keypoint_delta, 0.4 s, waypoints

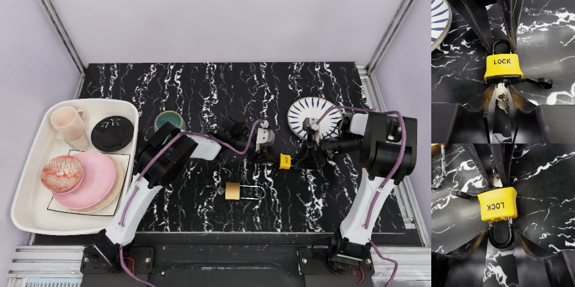R 252 938 490, -89 45 5, 20 29 94, 32. L 177 933 500, 95 25 -17, -19 4 -98, 18. Camera 962, -2 86 51, 100 2 0

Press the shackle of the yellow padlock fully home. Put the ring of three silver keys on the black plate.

R490501503501495514487482451 L501500499503499515497500481
